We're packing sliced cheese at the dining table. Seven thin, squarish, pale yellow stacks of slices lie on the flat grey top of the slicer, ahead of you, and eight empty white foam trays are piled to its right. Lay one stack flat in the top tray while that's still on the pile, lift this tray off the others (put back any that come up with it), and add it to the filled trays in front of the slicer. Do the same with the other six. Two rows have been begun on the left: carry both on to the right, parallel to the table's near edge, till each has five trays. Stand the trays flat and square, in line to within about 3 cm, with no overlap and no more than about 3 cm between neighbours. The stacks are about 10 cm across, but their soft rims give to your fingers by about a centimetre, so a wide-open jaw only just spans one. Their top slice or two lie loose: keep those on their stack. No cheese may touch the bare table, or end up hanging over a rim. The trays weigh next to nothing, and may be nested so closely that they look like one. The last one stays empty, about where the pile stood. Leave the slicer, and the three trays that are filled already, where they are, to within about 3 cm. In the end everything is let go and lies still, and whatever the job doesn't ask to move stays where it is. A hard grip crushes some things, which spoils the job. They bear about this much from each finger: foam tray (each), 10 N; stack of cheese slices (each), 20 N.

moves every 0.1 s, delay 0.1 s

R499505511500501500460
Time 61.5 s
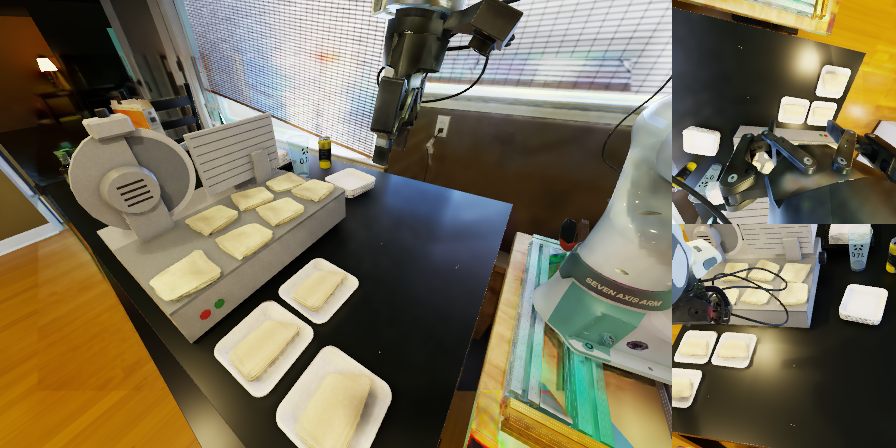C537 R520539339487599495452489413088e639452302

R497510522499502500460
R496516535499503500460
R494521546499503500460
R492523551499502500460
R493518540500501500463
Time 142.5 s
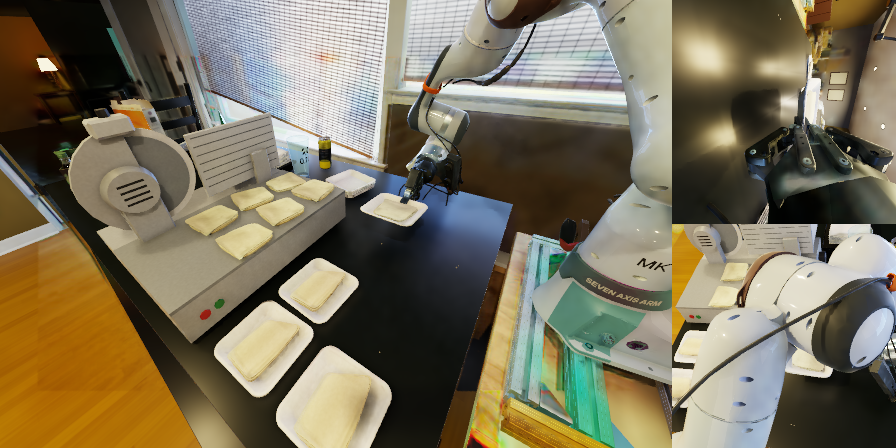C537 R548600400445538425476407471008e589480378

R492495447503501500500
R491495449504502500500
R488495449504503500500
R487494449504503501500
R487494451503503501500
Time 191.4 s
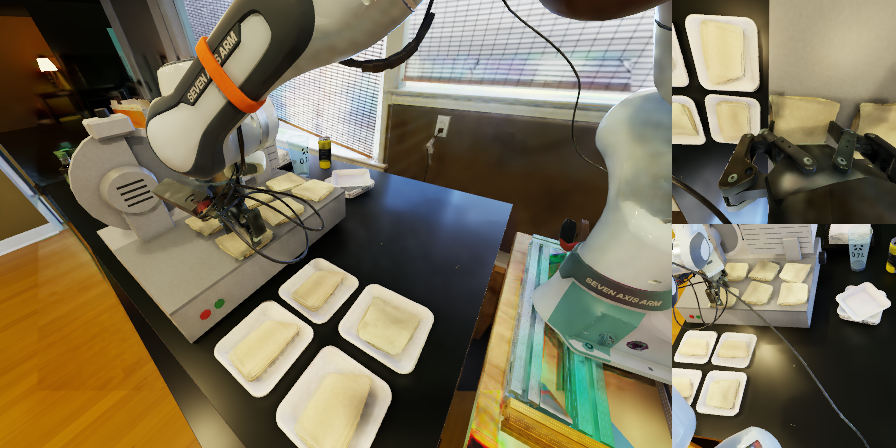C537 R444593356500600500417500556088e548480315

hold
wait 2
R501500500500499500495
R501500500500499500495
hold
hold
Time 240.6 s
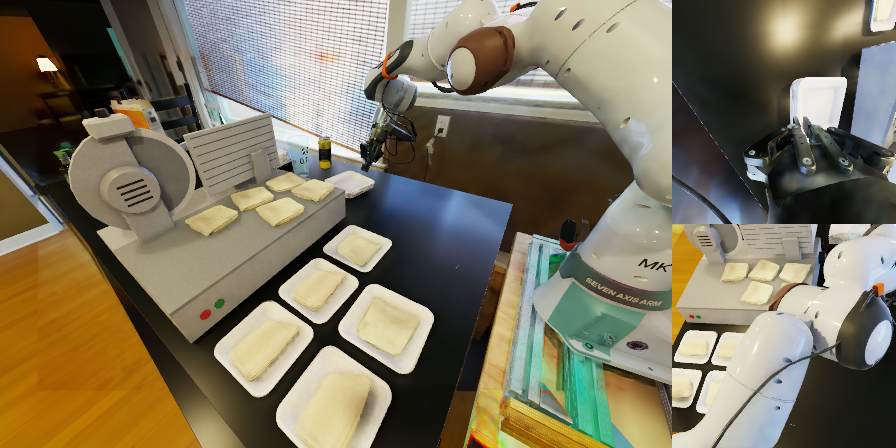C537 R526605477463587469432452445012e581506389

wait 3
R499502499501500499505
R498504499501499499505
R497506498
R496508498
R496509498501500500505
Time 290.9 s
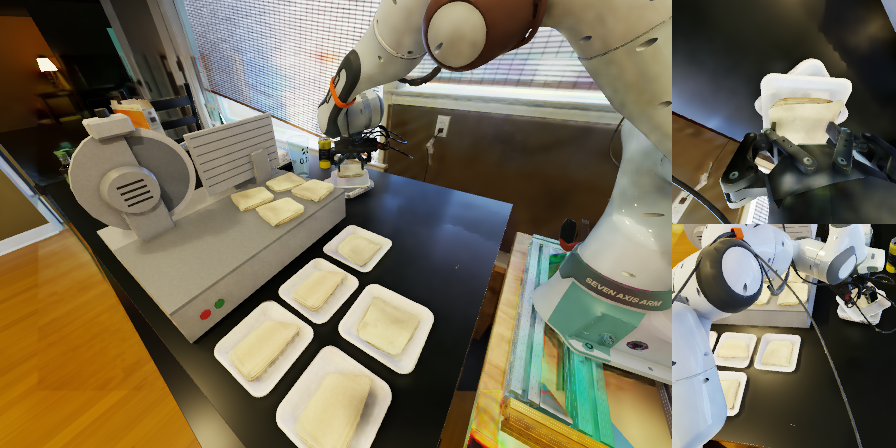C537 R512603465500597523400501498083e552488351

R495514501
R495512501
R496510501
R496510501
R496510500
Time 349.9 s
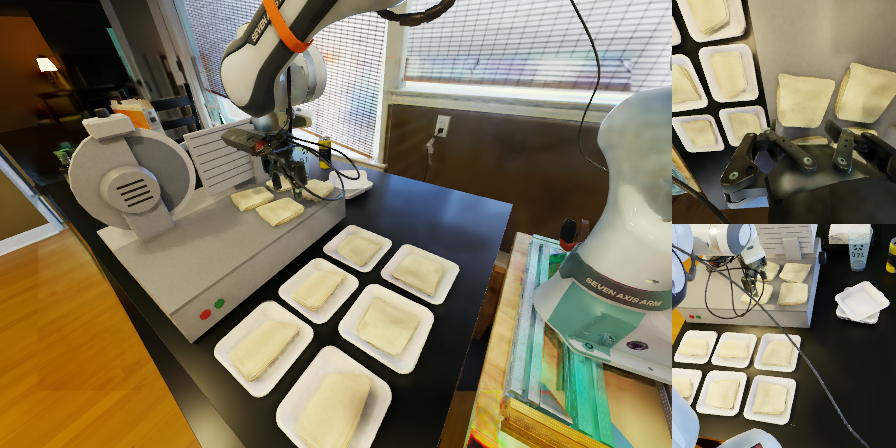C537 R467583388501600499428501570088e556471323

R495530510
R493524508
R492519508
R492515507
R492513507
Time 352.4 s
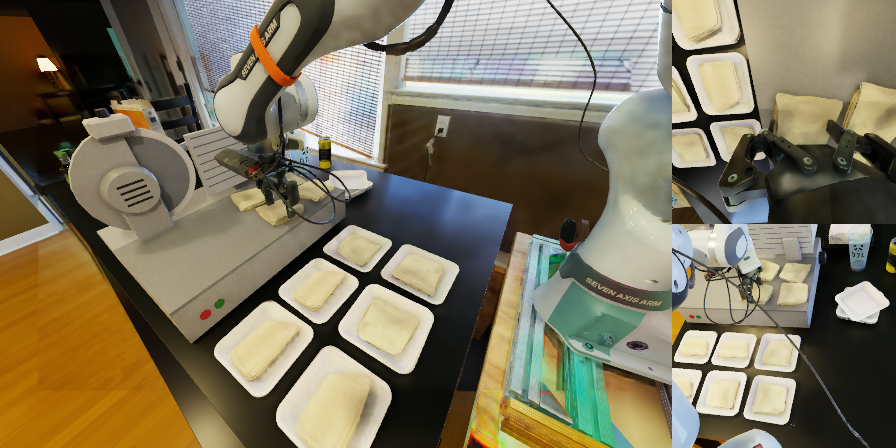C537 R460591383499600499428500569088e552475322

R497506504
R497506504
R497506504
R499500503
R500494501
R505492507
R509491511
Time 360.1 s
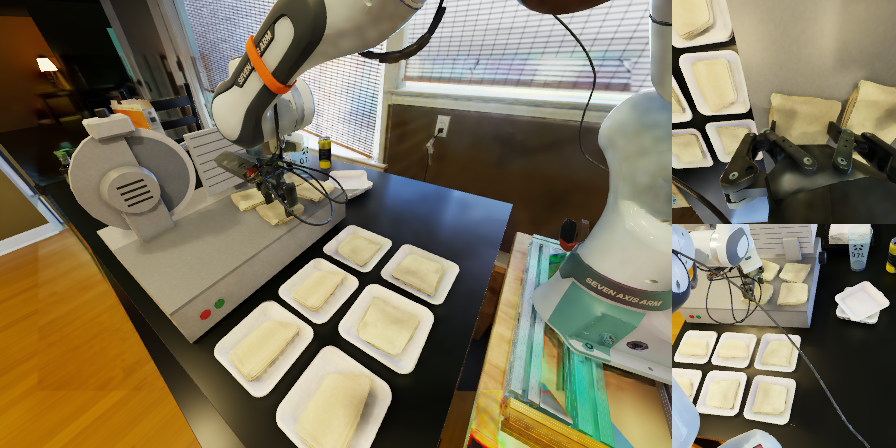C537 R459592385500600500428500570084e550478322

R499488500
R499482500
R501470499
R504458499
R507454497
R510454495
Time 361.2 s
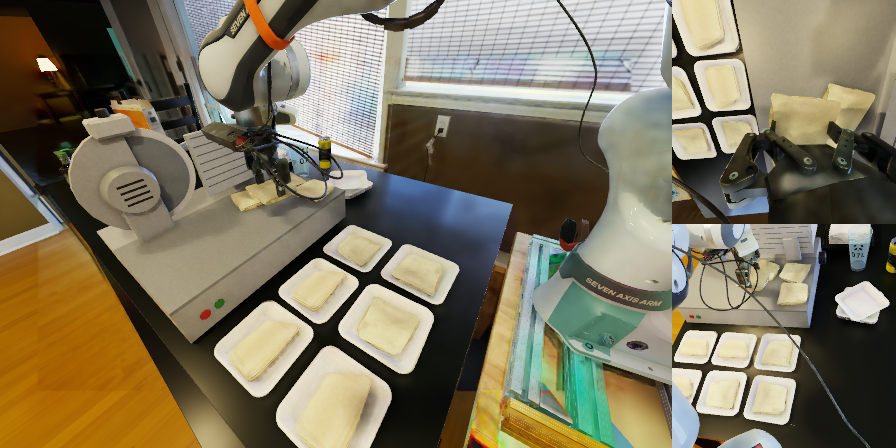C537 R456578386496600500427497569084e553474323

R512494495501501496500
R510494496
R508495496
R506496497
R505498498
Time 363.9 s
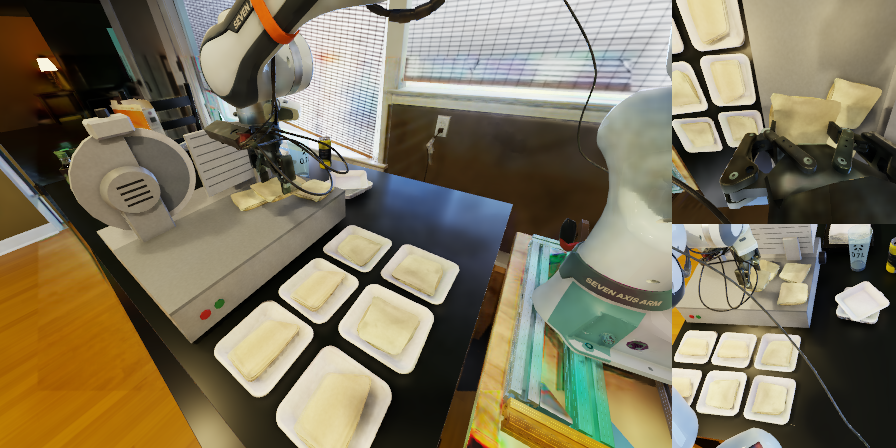C537 R460576387500600501426499568084e555472323

R516508554500487500500e492512519
R519510561499485500500e490515523
R521512566499483500500e488519525
R523513570499481500500e487522528
R527514572499479500500e487523529
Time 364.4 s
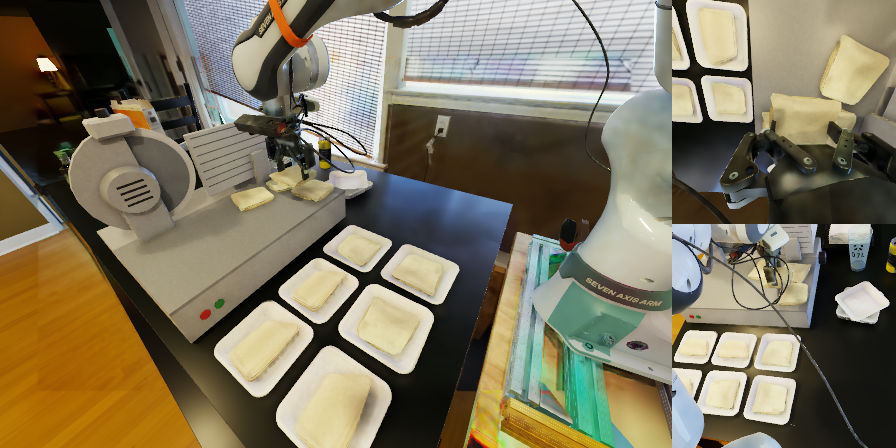C537 R470578407499600501416499555084e554474330

R530514572499478500500e488525531
R534514571499477499500e490525533
R537514569498477499500e491526534
R538514565498477499500e493526534
R539514562498477499500e494526534
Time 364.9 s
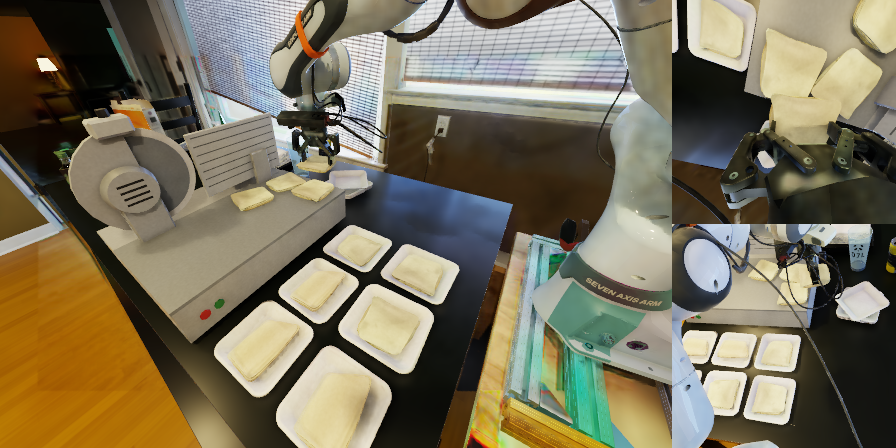C537 R485581435499600502405498531084e553478341

R539513558498478499500e496526532
R537513552498479499500e497525531
R534512546498481499500e498524528
R529512539498483499500e498523525
R524511532498485499500e498521522
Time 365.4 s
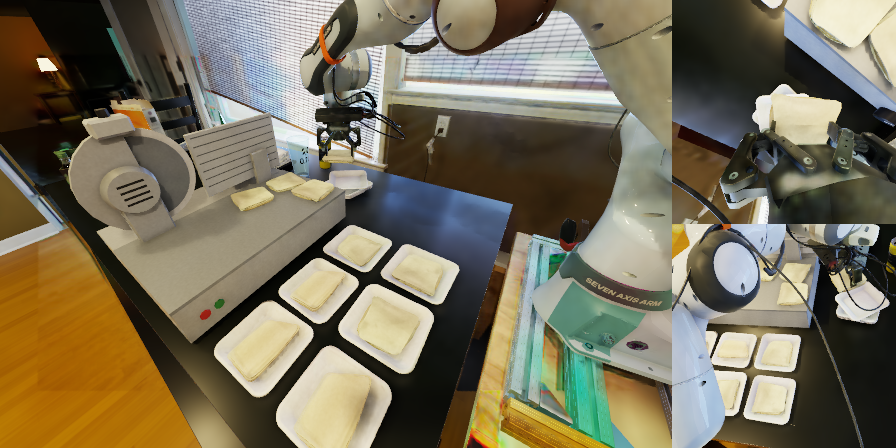C537 R504584457499600502400499506084e555484352

R517509524498487499500e498519518
R509508515498491499500e497516513
R501506508498494499500e496514509
R497505503498496499500
R495505501498497500500
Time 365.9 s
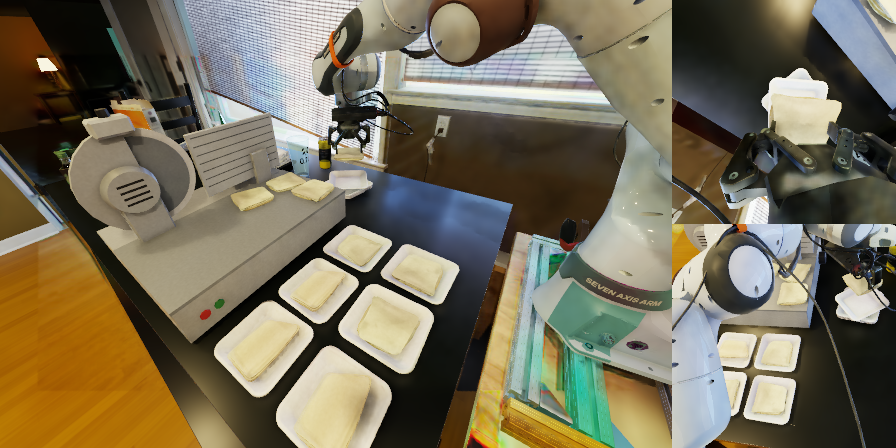C537 R510585463500600502400500497084e555486356

R495505500498498500500
R496505500498498500500
R496505500498498500500
R497504501
R499503502
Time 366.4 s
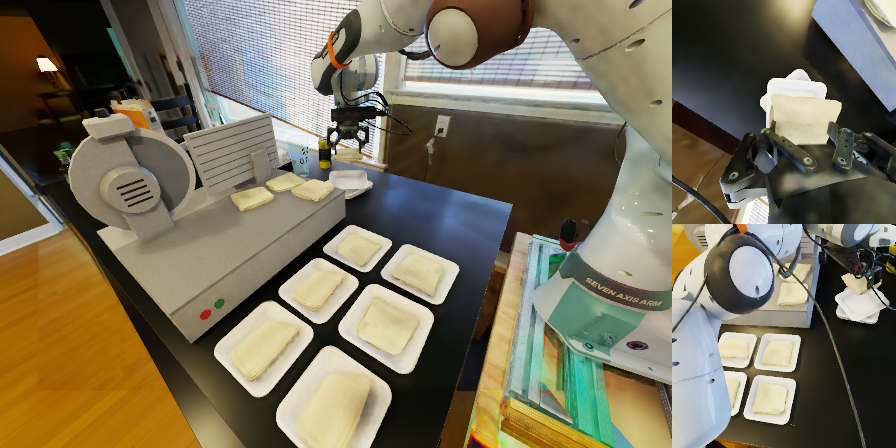C537 R509586463499600500400499495084e555487356

R500502502
hold
hold
hold
R500498499
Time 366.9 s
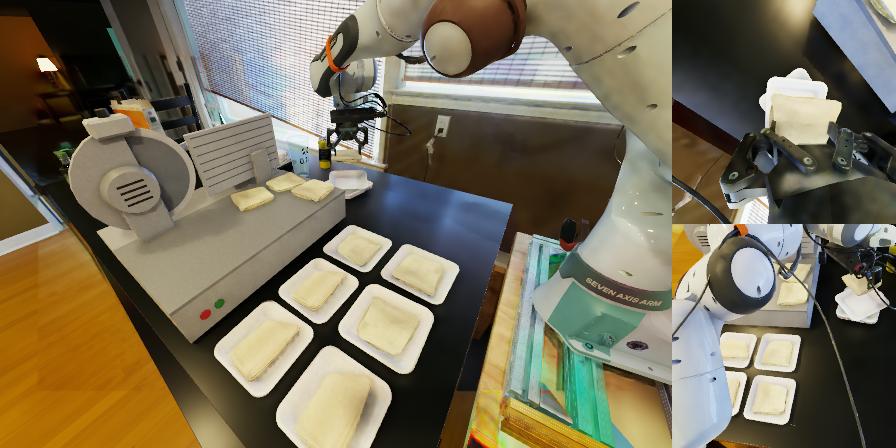C537 R509587464500600500400500494084e554489357

hold
hold
hold
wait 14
R501511499
R501520499499501500500
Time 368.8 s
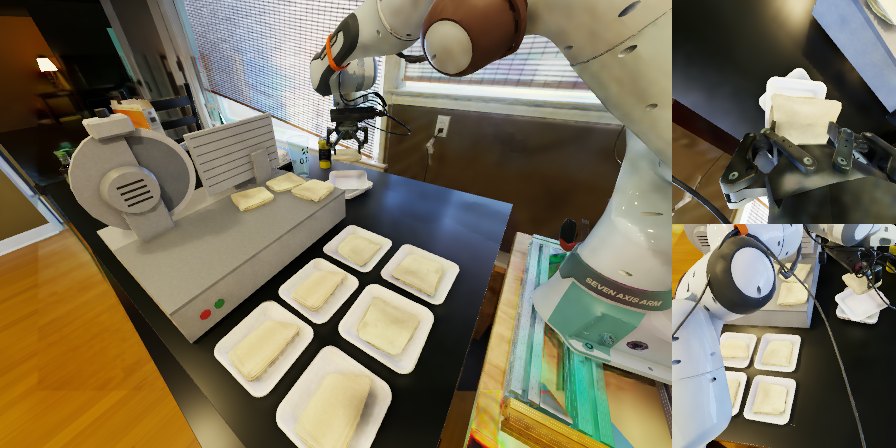C537 R509587463500600500400500494084e554489357

R501532501
R500542504500502500500
R500547509502503499500
R500547512503502499500
R500541513504502499500
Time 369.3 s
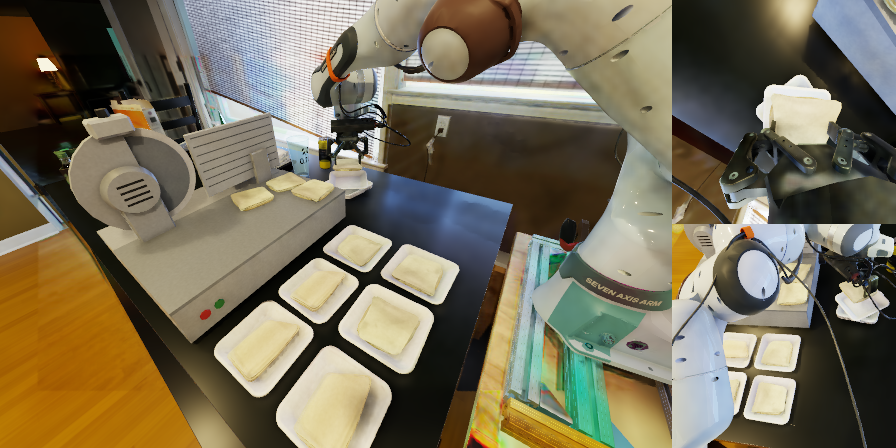C537 R509598460499600496400499496084e553492358

R499534514504502499500
R499527514503502499500
R498521514503501500500
R498518515503501500500
R497517515504501500500
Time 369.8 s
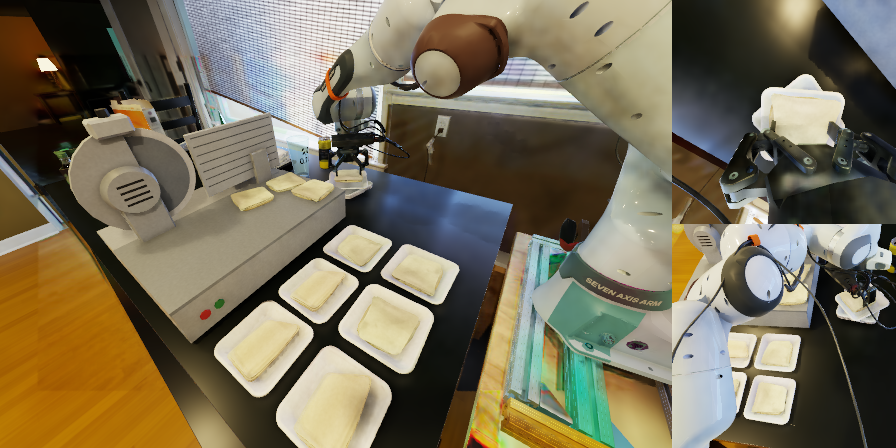C537 R510606460500600496400500497084e552496359

R496516515504501500500
R496517515504500500500
R496517514504500500500
R497518515504500500500
R497515515504500500500
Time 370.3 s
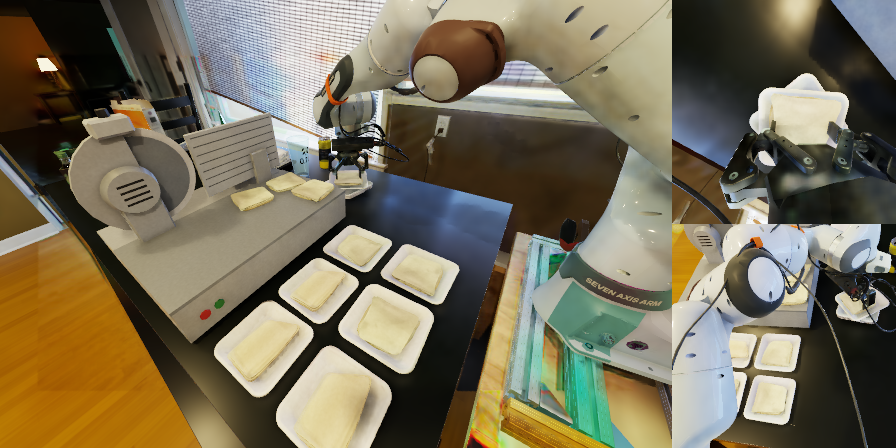C537 R509609460500600496400500497084e551498360

R498512515503500500500
R498510515503500500500
R497508515503500500500
R497508515503500500500
R497508514503500499500
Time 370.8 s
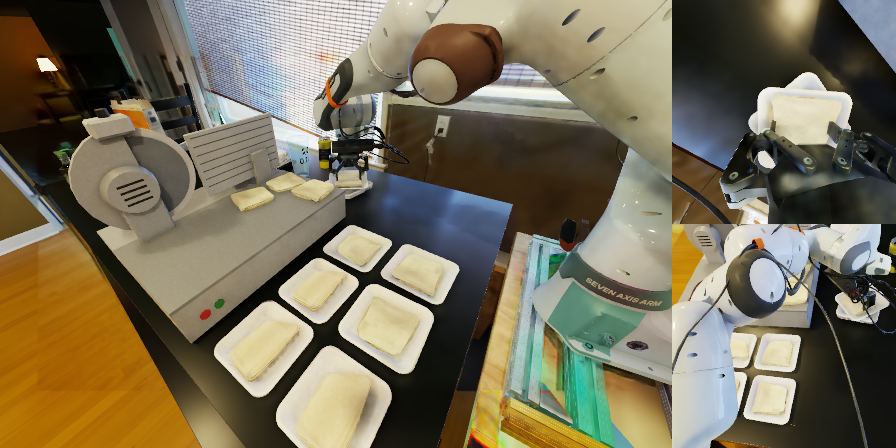C537 R509610460500600496400499498084e551499360

R498508512503500499500
R498507509
R499504505
R499501502
hold
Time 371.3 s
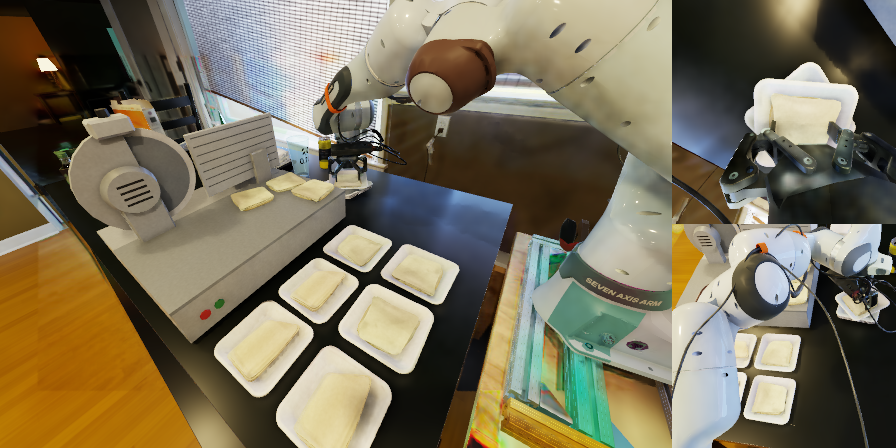C537 R509613464500600499400500497084e551502362

R501498500
R501498499
R502498499
R502498499
R502498499
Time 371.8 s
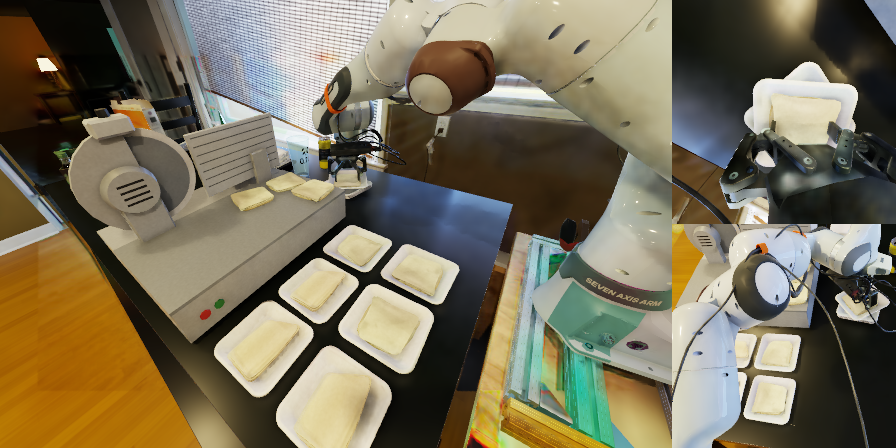C537 R509613464500600499400500498084e551502362

R501498499
R501499498
R500499498
R500499498
R500499498
R500499498
R500499498
R501499498
R501499498
R501499498
R501499498
R501499498500500500505
R502499498500500500505
R502489498
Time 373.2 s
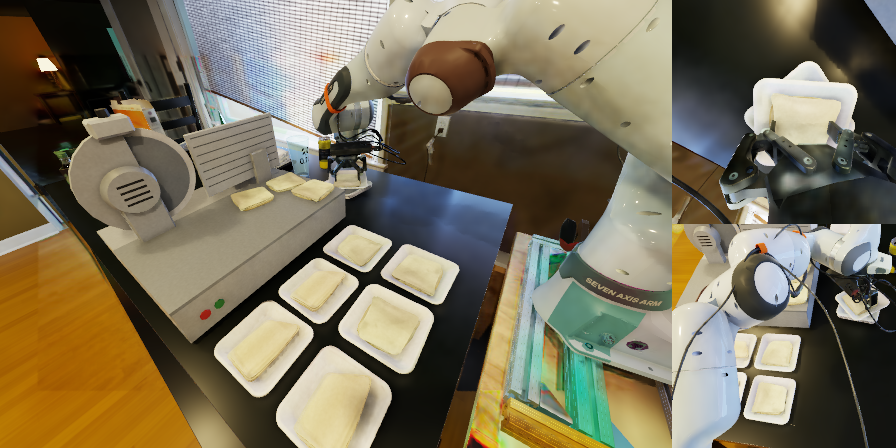C537 R509612464500600499400500498088e551501361

R501479498
R505472498499500505500
R509470496499500509500
R516477494498501516460
R521485494498500521460
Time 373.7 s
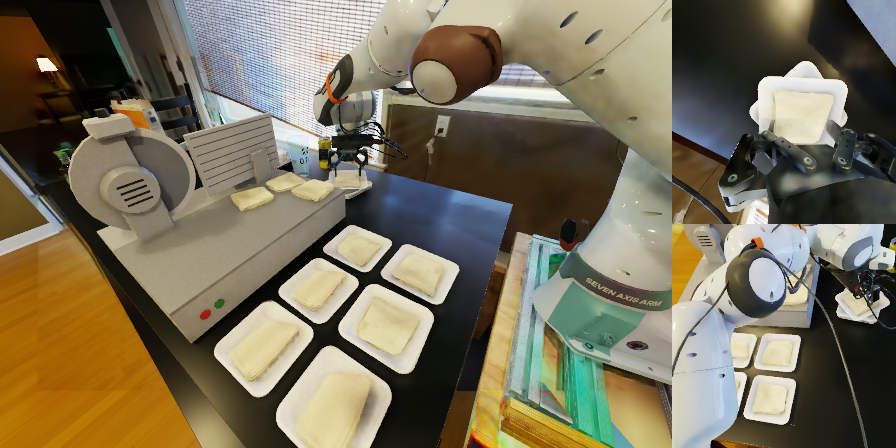C537 R510605465495600500400495500085e553496361

R525492494499499525460
R525496494500499527460
R524496494500499528460
R522494494501499527463
R521491495502499527473
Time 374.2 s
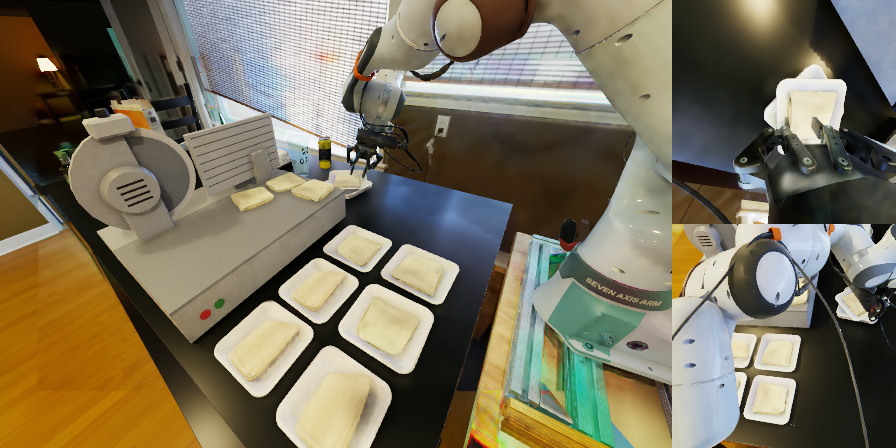C537 R519604464465594498406465503034e562485363

R520490496503500527483
R520489497503500527493
R521489498503500527500
R519490497503499527500
R517490498503499526500
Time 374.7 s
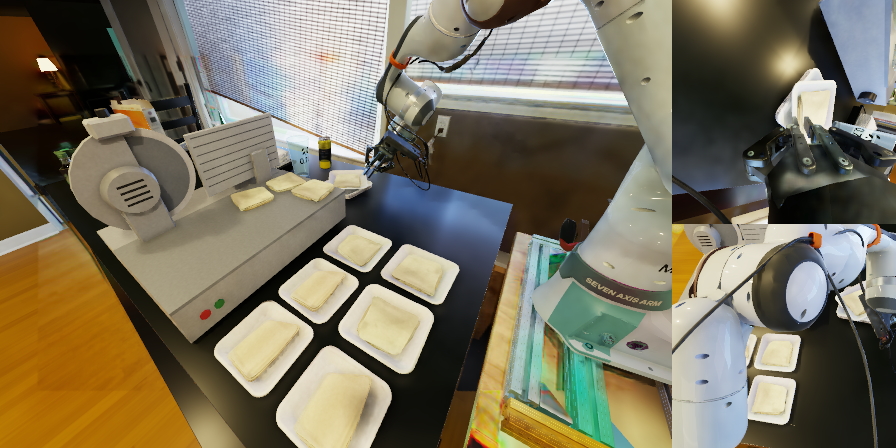C537 R528603463437578500422437505016e574479369

R511491500503499520500
R504496501503499517500
R496499502503499515500
R492502502503499515500
R494506504503500513500
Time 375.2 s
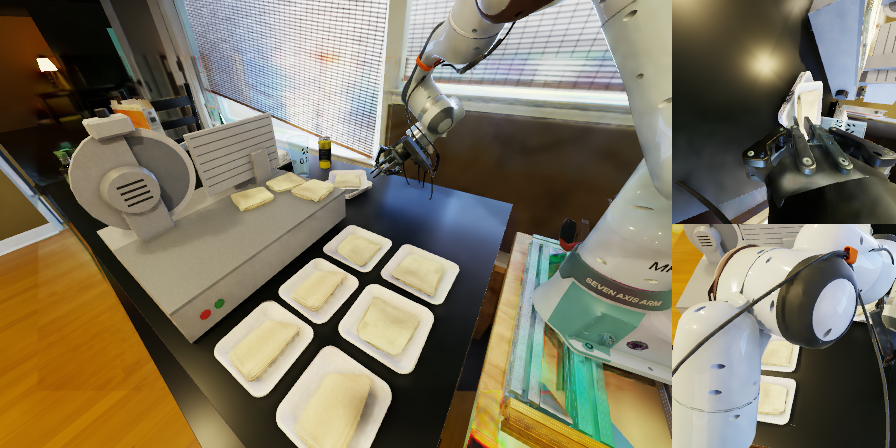C537 R531602462423563501437423505016e580479373

R496509506502500512500
R497511507502500512500
R498510507503500510500
R499508509503499507500
R499506510503499505500
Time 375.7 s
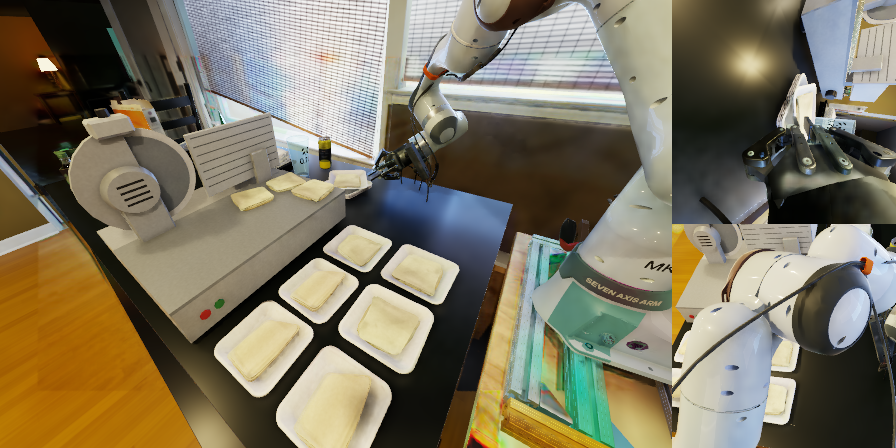C537 R529604460415553502447415506016e583481377

R498503511503499503500
R498502511503499503500
R498502511503499502500
R498502511503499502500
R499503510503499502500
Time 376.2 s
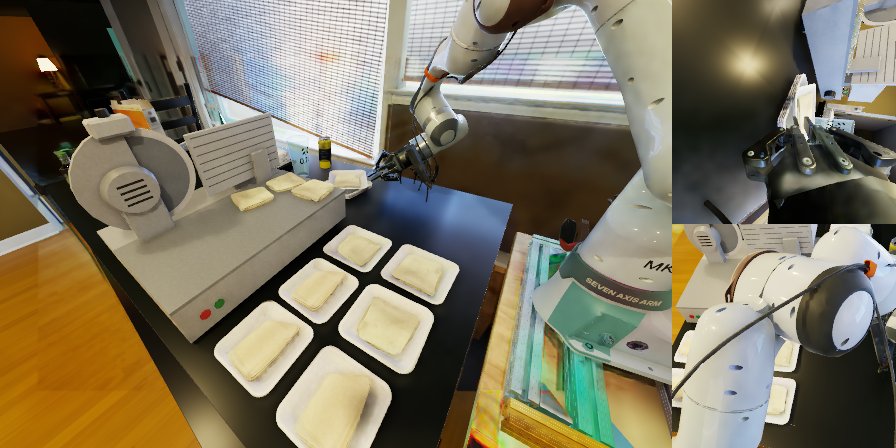C537 R529604460414552502448414505016e583482377

R500503508
R500503505
R500502502
hold
R499499499
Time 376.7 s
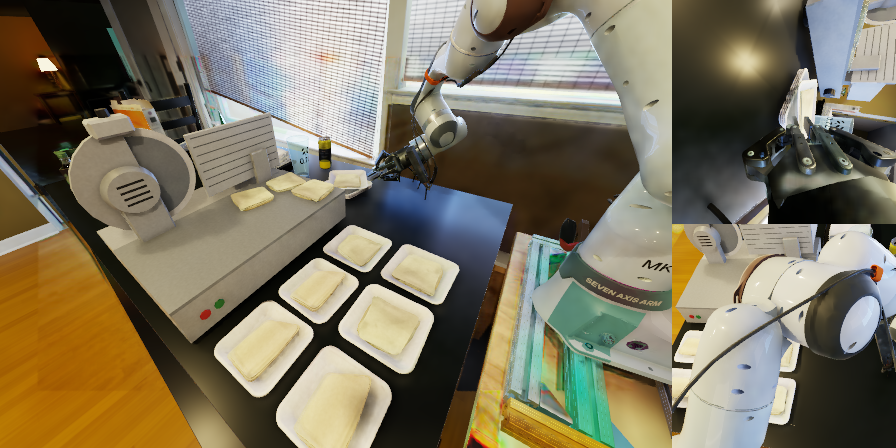C537 R529605463414550503450414503016e584485379

R499498498
R500498498
R501498498
R501498498
R501498498
R501498498
R501498498
R501498498
R501499498
R501499498
R501499498
R501499498
R501499498
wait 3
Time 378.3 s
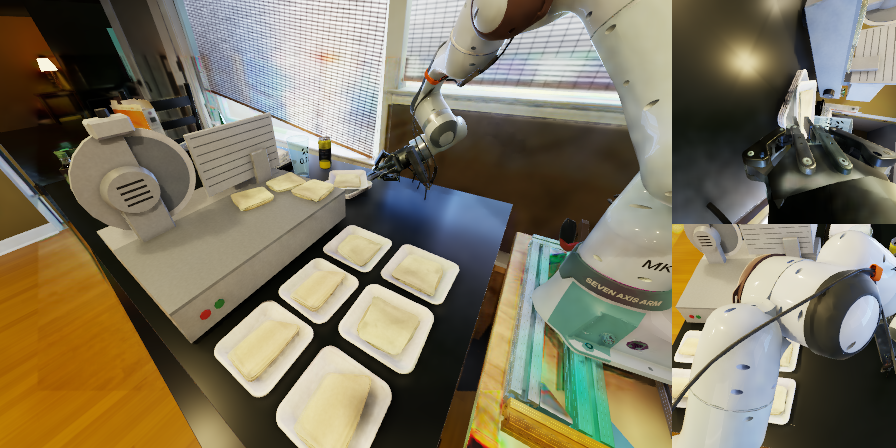C537 R529605463413550503450413503016e584484379

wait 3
R499503503502500500500
R498505504504499501500
R498506505504499501500
R499507504503499501500
R499507503
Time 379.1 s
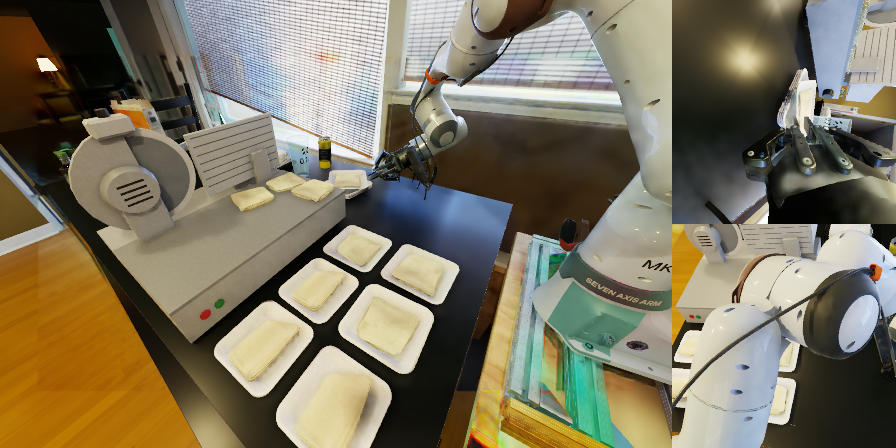C537 R529604463413550503450413501016e583484379

R499507503
R499507503
R499507503
R499507503
R499505503
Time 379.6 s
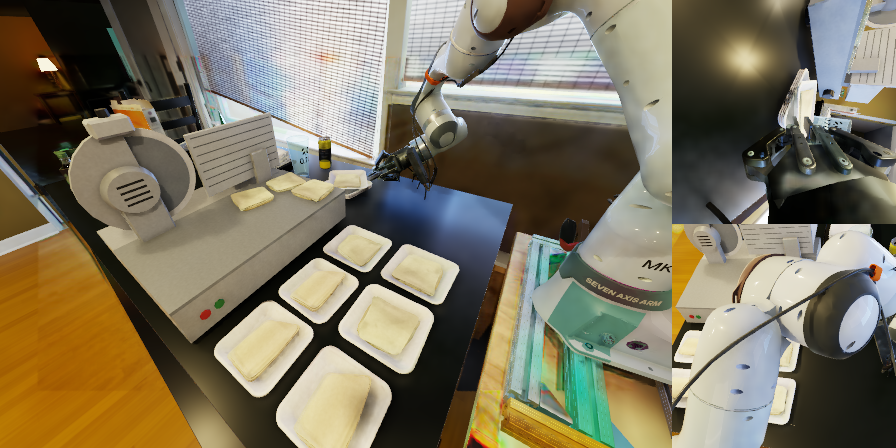C537 R529605463413550504450413500016e583485379

R498503504
R498500504
R498498504
R499498502
hold
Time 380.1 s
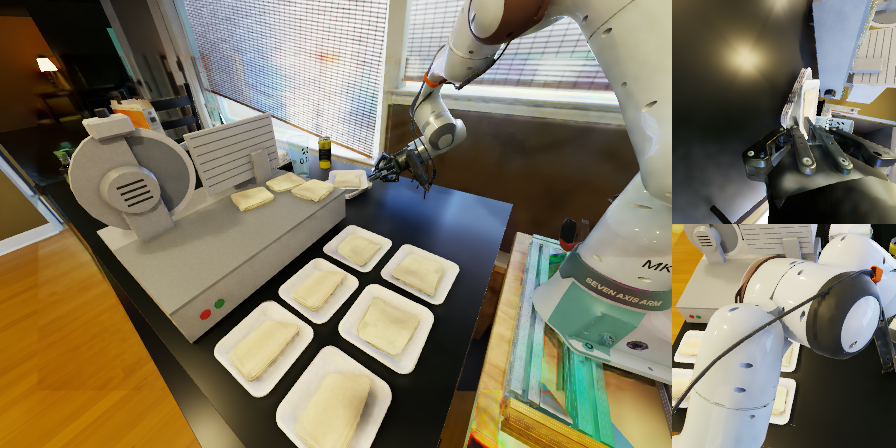C537 R529606463413550504450413499016e583486380

hold
hold
hold
R497501499
R493503499
R490505500
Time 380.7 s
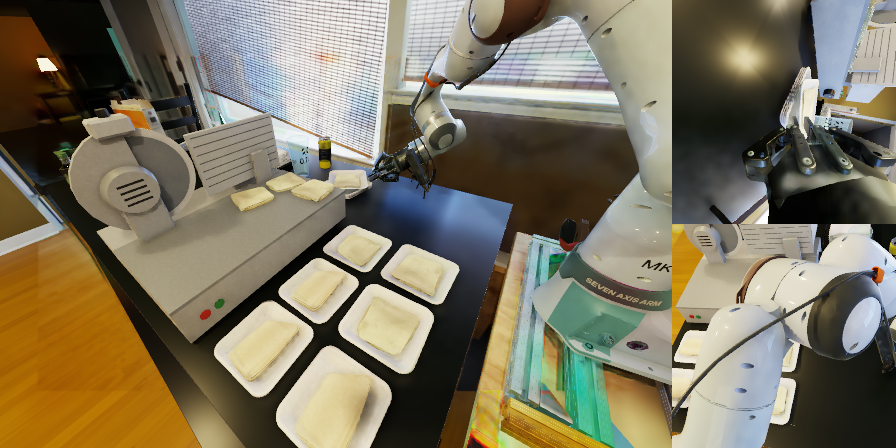C537 R528606464413549504451413499016e583486380

R488506501
R491505502
R492506502
R492506502
R491506502
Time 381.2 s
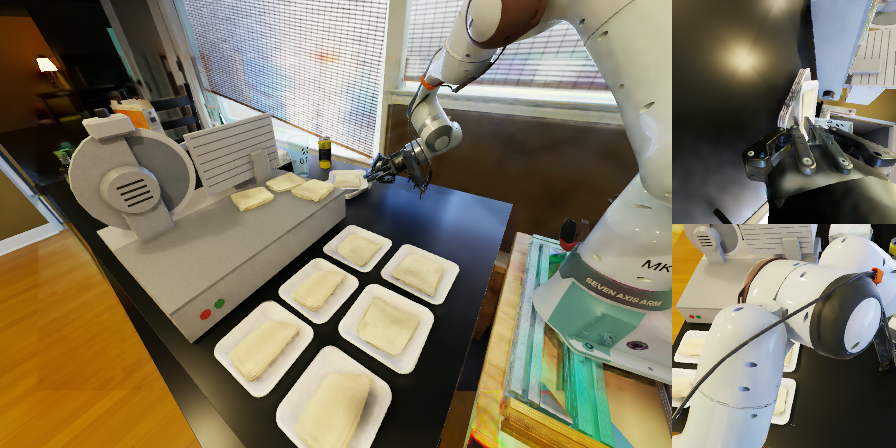C537 R525607463412548502452412499016e583487381

R493505502
R492506503
R492506503
R493506503500501497500
R495506502500501497500
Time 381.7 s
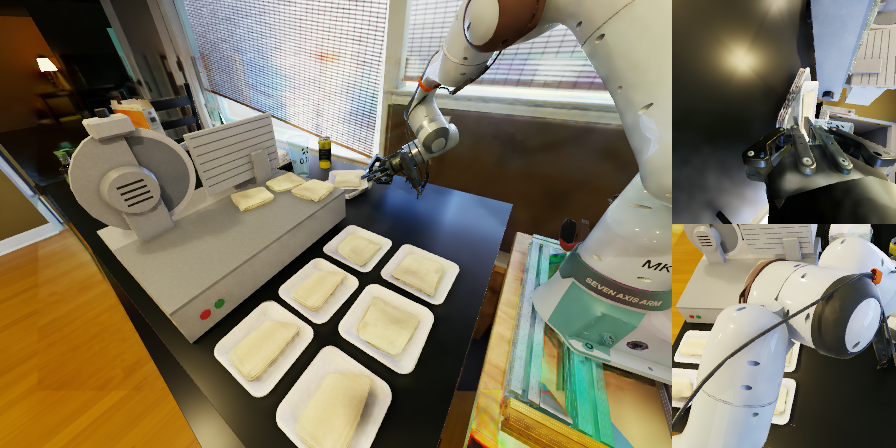C537 R522608463412547502453412499016e582489381

R497505503500502497500
R499504503500502497500
R499504503500502497500
R499503503500502497500
R499503502500502497500
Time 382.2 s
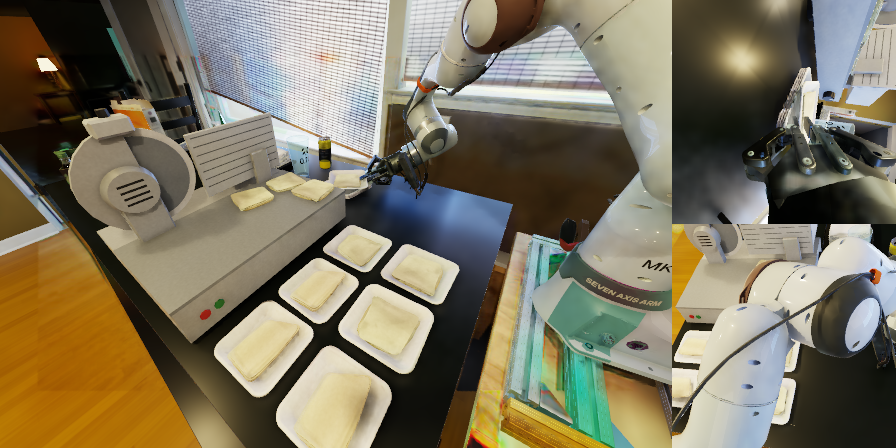C537 R522609463412547502453412498016e581489381

R499502501
hold
hold
R502499500
R503499500
